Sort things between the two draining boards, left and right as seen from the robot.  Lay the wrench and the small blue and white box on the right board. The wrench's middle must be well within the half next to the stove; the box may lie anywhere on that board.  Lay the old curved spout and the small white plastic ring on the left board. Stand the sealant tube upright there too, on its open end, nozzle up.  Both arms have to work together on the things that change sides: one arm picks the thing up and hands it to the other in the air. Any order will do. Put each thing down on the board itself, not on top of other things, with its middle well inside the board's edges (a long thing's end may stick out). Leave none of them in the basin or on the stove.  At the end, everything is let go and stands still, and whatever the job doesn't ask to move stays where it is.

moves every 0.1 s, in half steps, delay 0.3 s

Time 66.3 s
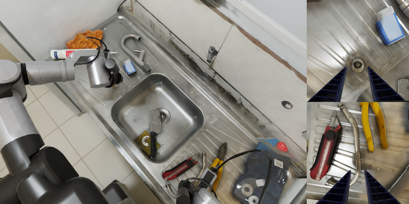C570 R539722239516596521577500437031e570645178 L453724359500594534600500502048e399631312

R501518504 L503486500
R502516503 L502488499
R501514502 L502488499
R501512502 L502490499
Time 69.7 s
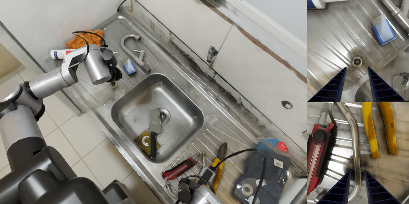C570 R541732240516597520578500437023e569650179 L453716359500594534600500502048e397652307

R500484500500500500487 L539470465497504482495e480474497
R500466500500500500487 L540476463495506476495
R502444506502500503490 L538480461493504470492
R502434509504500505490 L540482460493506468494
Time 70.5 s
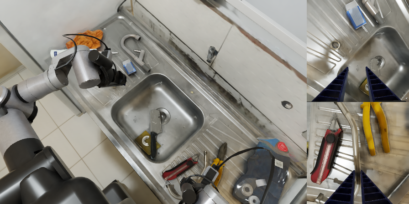C570 R540721241512597522578505438013e571644177 L467706346527592527596473497039e391653302

R502462529518500531490 L541486459492506469500
R505464534519502528490e495510461 L541486459492506469500
R506468535519502528490e494518469 L543486460493504470500
R502470536518500531490 L541488459493506470500
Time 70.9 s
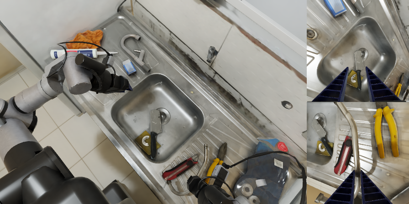C570 R539711246489593536575531442013e572640164 L476703337548585520587452495039e388660295

R503472538518502531490 L544486459493506468500
R503474540518502531490 L543488460492504469500
R501478542518500531490 L541488459492506469500
R501478542518502531490 L541490459492506469500
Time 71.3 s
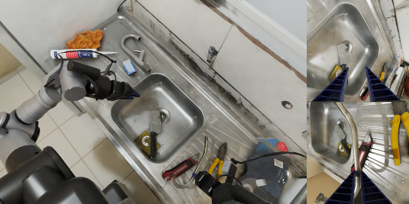C570 R538705254469582548566555449013e571643159 L485700328567573514574433494039e387669287

R500480543518502531490 L543492457492504469500
R498480544518500531490 L543490457492506469500
R498484544518500531490 L543490457490506470500
R498484544520500533490 L541492461490504470500
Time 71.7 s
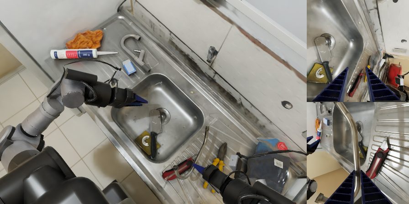C570 R538700262451565558552575459013e569650160 L494698320583556507556417495039e389678278

R497486542517500532490 L543492460490506470500
R498486544517502532490 L543494460490506470500
R494486545518500531490 L544492462492504469500
R493490543518500531490 L544492462490504470500
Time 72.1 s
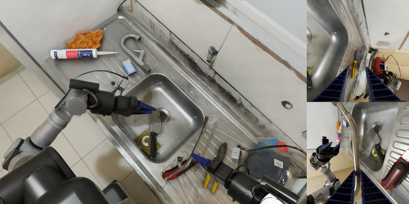C570 R536696272438543565533590472013e565661166 L503695311593536500536407498039e394685268

R499492526510502520490 L526496478492504483500
R498494524508502517490 L524498482495502486500
R492490529513498520490 L529496478495502484500
R489492528512498519490 L529496476494504485500e509506496
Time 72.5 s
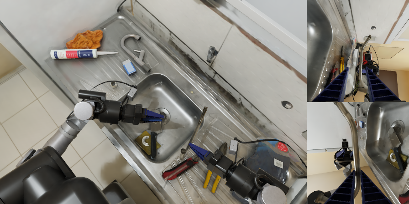C570 R534694280430521569513598484013e560669176 L511694303599516495516401502039e401692260

R500492517506502511490 L516498488497502492500e493496508
R495494514502502506490 L513502490
R491494514504500505490 L513500490499500498500
R488494514 L514498489
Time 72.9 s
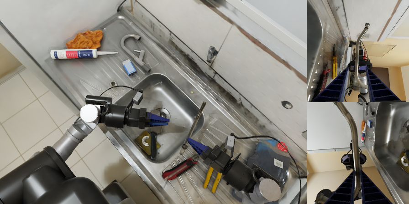C570 R532693285428507569501600491013e556672184 L516692299600505493506400505039e404694257

R493494510 L511498492
R493494510502500503490 L510498493499500498500e491494512
R492496509e490506513 L510498493e488492514
R493496508 L508500491499502498500
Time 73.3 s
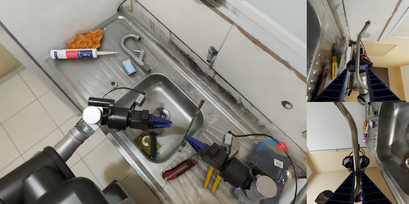C570 R531693287428504570499600492013e554673186 L518693297600505493505400505039e404694258

R496494508502500503490 L510498493
R496496508 L506500495
R498494504 L503500498
R501494502
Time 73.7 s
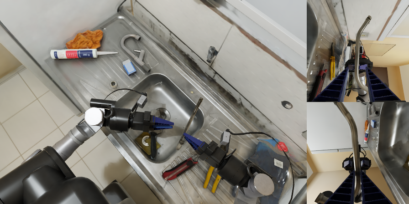C570 R529693289428503569497600493013e553674188 L520692296600503493504400505039e403693259

R501496502
R500496500
R500494500
R502496499
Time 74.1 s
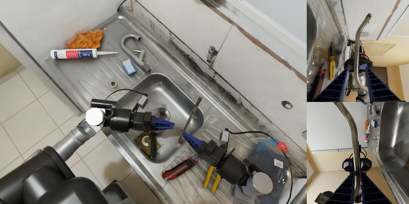C570 R528693290428502569497600494013e552674189 L521692296600503492504400505039e403693259

hold
hold
hold
hold
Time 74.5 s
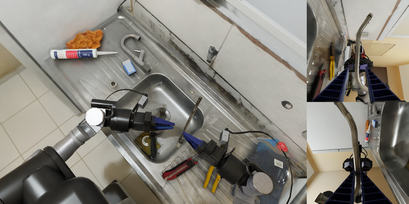C570 R528692290428502569497600494013e552674189 L521692296600503492504400506039e404693259

L518502501505500496500
L536502501508502494500
L542502499505502496500
L536500498
L529500498e507498522
L523500498e500496523
L518502497
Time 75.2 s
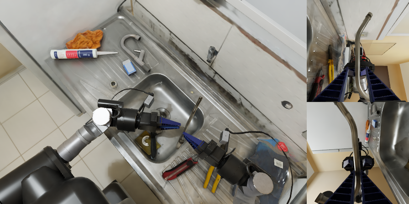C570 R528692290428502569497600494013e552674189 L527692296600501492501400502039e408695261

L515502496
L513502500
L510502500
L510500500
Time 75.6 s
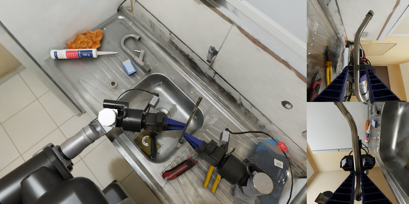C570 R528692290428502569497600494013e552674189 L532692295600501492501400502039e410695264

L512502499e500496513
L510500500e498496514
L504502499500500500495
L500500500500500500495
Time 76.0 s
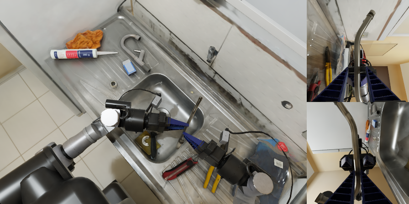C570 R528692290428502569497600494013e552674189 L534692295600501492501400502039e411695265

L500502500500500500492
L500502500500500500492
L500502500500500500492
L500500500500500500492
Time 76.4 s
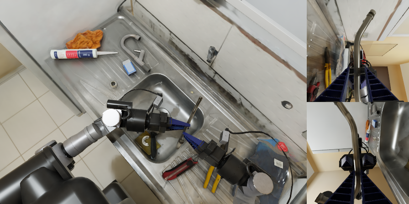C570 R528692290428502569497600494013e552674189 L535692295600501492501400502034e411695267

L500500500499500498492
L500500500499500498492
L500500500500500500492
L498500501500500500492
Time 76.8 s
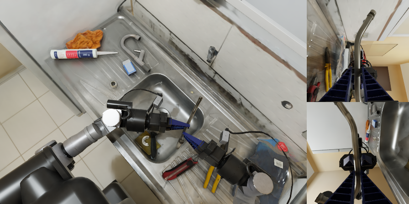C570 R528692290428502569497600494013e552674189 L535692295600500492501400502022e411695267

L498500501500500500494
L498500501500500500495
L500500500500500500495
R501500502500500500525 L500500500500500500495
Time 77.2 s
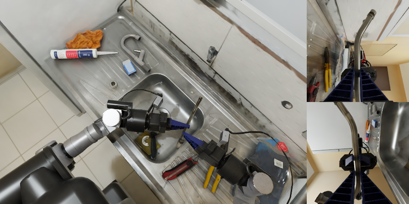C570 R528692290428502569497600494013e552674189 L536693295600500492500400502013e411695266

R501500502500500500525 L500500500500500500506
R500500500500500500519 L484500509
L469500518
R500500497 L453502531501500502500
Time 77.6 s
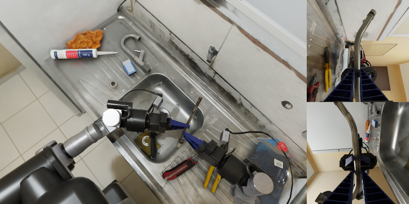C570 R529692290428502569497600494026e552674189 L535692295600500492500400502013e411695266

R502500496 L446504535502500503500
R504500495 L446508541506500508500
R505498494 L447508540508502511500
R505498494497502502530 L447506543511502514500
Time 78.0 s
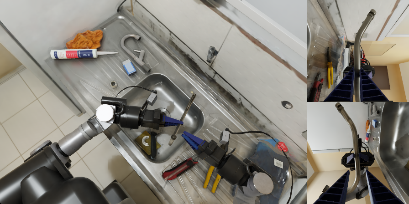C570 R529692290428502569497600494037e552674189 L528692299600501491501400501013e407693267

R505498494497502502530 L447508543513502518500
R504500495496502501517 L447506540514502519500
R505500496494504502500 L447506540514504519500
R504500495494502502500 L447508540516504521500
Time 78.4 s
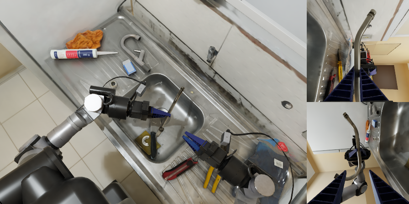C570 R529692289428502570496600493058e553674187 L517694308599511490510401494013e400688272

R502502493496502501500 L448508544516502521500
R502502493496502501500 L449510541516504521500
R504502492494502502500 L448510544516504521500
R504502492494502502500 L448510544516502521500
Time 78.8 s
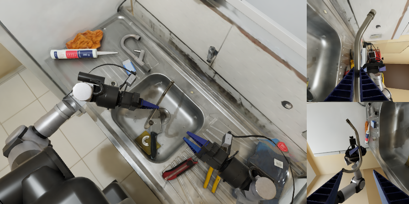C570 R530691288430503571494599490067e554674184 L505696316596526490524405483013e393680279

R502502493496502501500 L448512544516502521500
R502502493496502501500 L447512543516504521500
R502500493494502502500 L448512544516504521500
R502502493493502500500 L448512544516502521500
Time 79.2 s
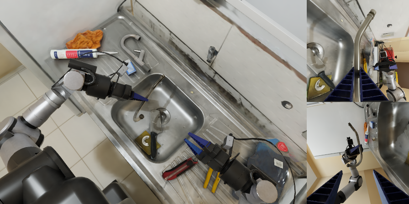C570 R531691286431504572492599486067e554674182 L495697325591542491538412471013e388672285

R502502493494502499500 L447512545514502519500
R502502493496502501500 L445512544514504519500
R502502493494504502500 L447514545516502521500
R504502495494504502500 L448514544516502521500
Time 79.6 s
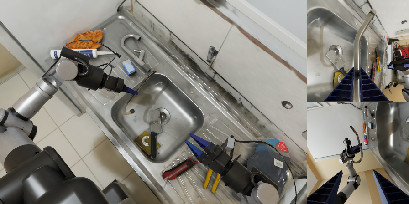C570 R532690285432506573491598483067e555674179 L484700334583555494549423460013e386664290

R502502493496502501500 L447514543516504521500e498482511
R502504493494502502500 L448514544516504521500e500484510
R502504493494502502500 L451510545516502518500
R502502493494502502500 L450512543516502518500
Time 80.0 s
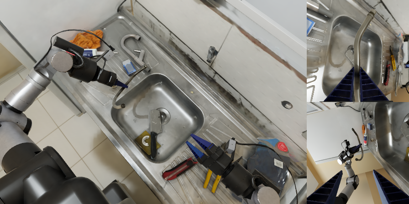C570 R533690284434508575489597480067e556674176 L472703343573568499559436450013e384658293

R502502493494502502500 L447516543516504521500
R502502493496502501500 L448516544516504521500
R502502493496502501500 L449518541514502522500
R502502493493502500500 L449520541514502522500
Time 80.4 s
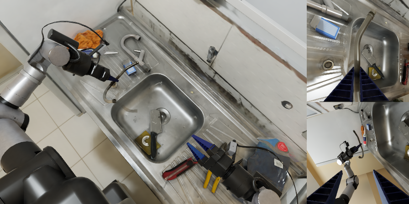C570 R534690283435509576486596476067e556674174 L461705352563577507565452441013e384654295

R502502493493502500500 L449518541514504519500
R502502493496502501500 L449522541514502519500
R502504493494502502500 L449524541516502521500
R504502495494502502500 L450524540516504521500
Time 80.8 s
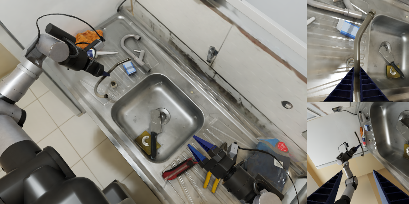C570 R535689282437512577485595473067e557673171 L451709361551585514569469435013e384650297

R504502495496502501500 L451526542514504519500
R502502493496502501500 L452532539512502516500
R502502493494502502500 L455534539511502514500
R501502494494502502500 L464540529507500510500
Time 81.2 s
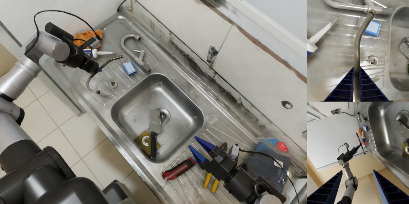C570 R536689281438513577483594470067e558672169 L440713370538589523571488430013e384648298

R501504494 L477540520504500505500
R499504496497502500500 L484538512
L492532509
R499504498 L497528502
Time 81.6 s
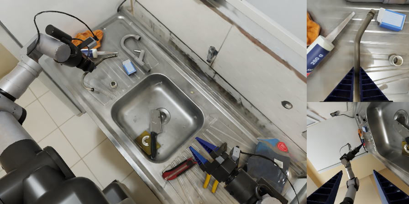C570 R536689280439515578481593468067e559672167 L432720377531591529570499429013e386649299

R502504499 L502524499
R502504499 L502520499
L500516500
L500514500
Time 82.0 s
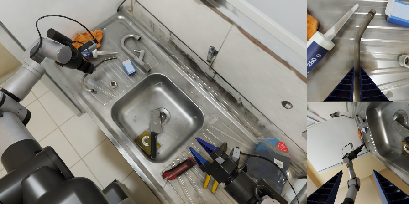C570 R537689280440515578481592467067e559672166 L430726379530591529570499429013e387651300

L500514500
L500514500
L500514500
L501510502
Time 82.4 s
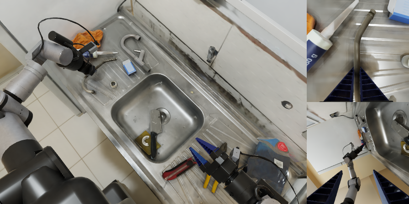C570 R537689280440516578481592467067e559672167 L430729379530591529570499429013e388653299

L501504502501500502520
L503502500501500502520
L503502498500500500512
hold
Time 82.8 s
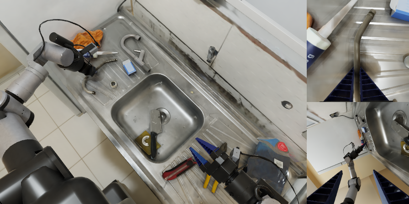C570 R537689280440516578481592467067e559671166 L430731379530591529570499429016e389654299

hold
hold
L500484500
L500464500
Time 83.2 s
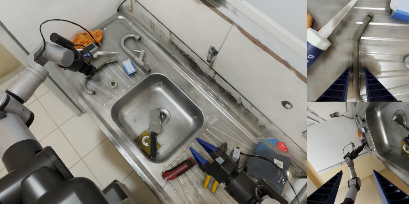C570 R537689280440516578481592467067e559671166 L430731379530591530570500429031e388654300

L510446500500496500500
L520440497500492500500
L533452498503480500533
L540466497506468501533
L547476492503468500519
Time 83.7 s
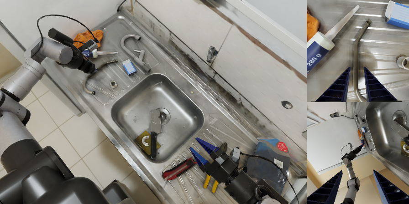C570 R537689280440516578481592467067e559671166 L431724379529591530573499431031e387650300

L545482493503468500500
L546484495503466500500
L548486491503466500500
L549486495504466499500
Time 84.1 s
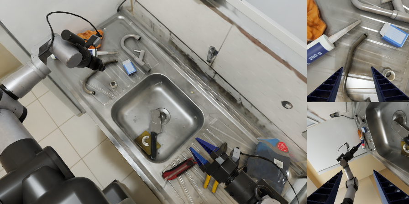C570 R537689280440516578481592467067e559671166 L439717378521590538587501451063e387647301

L549488495503466500500
L551492494503466500500
L551492494503466500500
L551494494502466499500
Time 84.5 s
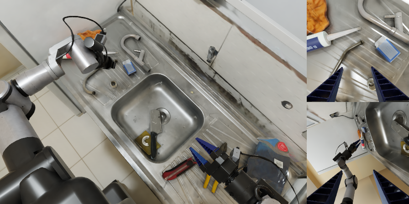C570 R537689280440516578481592467067e559671166 L448714377509589545598501478063e394648306

L550494497503464498500
L549496495503464500500
L550498497503464500500
L546500498502466499500
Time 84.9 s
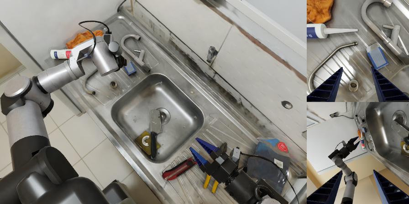C570 R537689280440516578481592467067e559671166 L458713376496588547600501505063e406652311

L539502498502472499500e562494513
L528502501502476499500e548486511
L520504503501484502500
L515508504500490503500
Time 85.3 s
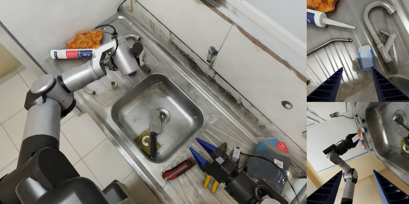C570 R537689280440516578481592467067e559671166 L467713376484587546595500531063e422656314

L511508502500492500500
L507506502500494500500
L507506502500496500500e512486506
L510506503500494500500e512482506
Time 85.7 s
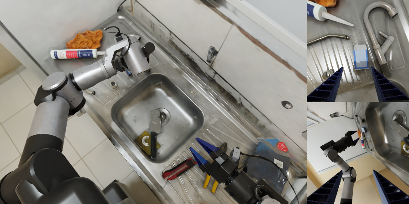C570 R537689280440516578481592467067e559671166 L472714376479587545591500541063e430655315

L506504505501494502500
L507504502
L504504502
hold
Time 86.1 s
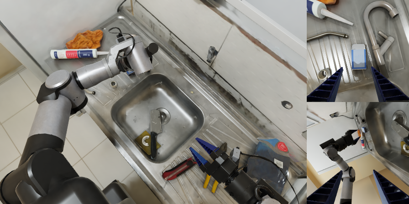C570 R537689280440516578481592467067e559671166 L473715377478587545589500545063e432654316

hold
hold
hold
L498520507
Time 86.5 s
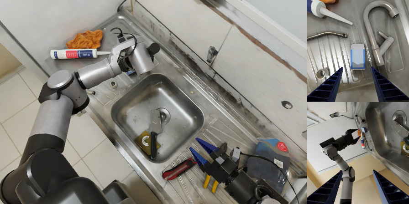C570 R537689280440516578481592467067e559671166 L474716377477587544589500546063e434654316

L496540515
L488548517
L485540516
L486532515
L491526512
L492520509
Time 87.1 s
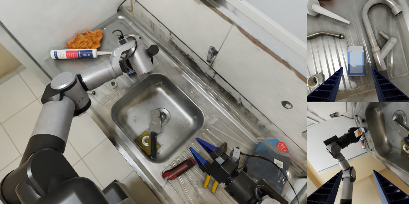C570 R537689280440516578481592467067e559671166 L473723380478587545589500545063e435656315

L495516506
L495514506
L496512505
L496508505
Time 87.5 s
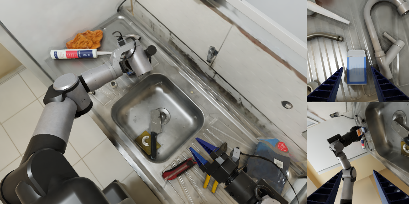C570 R537689280440516578481592467067e559671166 L472728383477587544589500546063e436657314

L498508504
L496510505
L498508504
L498504501
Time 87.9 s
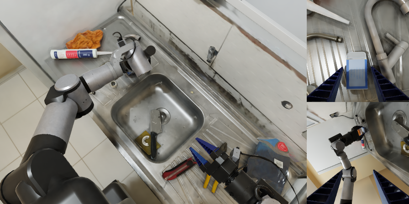C570 R537689280440516578481592467067e559671166 L471730384477587544589500546063e437658314

hold
hold
hold
L500500500500500500495
